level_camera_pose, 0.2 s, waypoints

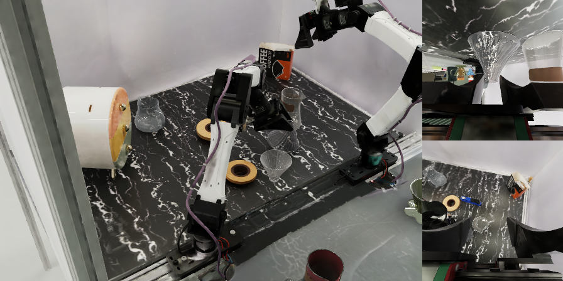R 311 626 1340, -60 47 65, 72 -3 69, 89. L 246 839 1158, 56 83 0, 6 -3 100, 35. Camera 938, 0 62 79, 100 0 0
R578657585440547565572497569089 L561710539556583500506497600035

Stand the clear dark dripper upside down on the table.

L563714540560580498505499600000
